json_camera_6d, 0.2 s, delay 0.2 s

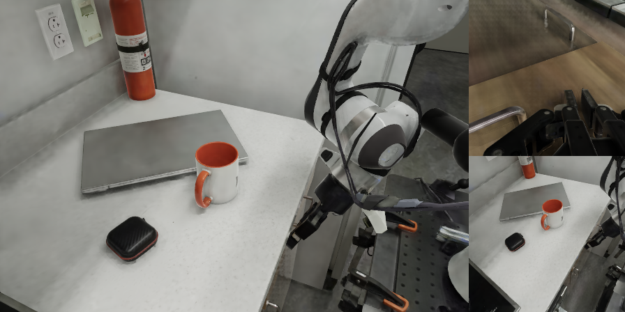R 125 181 716, -57 75 32, -35 13 -93, 9. Camera 667, 0 -79 -61
{"arm": {"position": [0.125, 0.181, 0.716], "rotation": [0.740, 0.645, -0.190, -0.350, 0.128, -0.928], "gripper": 0.009}}

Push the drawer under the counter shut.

{"arm": {"position": [0.110, 0.175, 0.725], "rotation": [0.738, 0.652, -0.176, -0.347, 0.143, -0.927], "gripper": 0.008}}
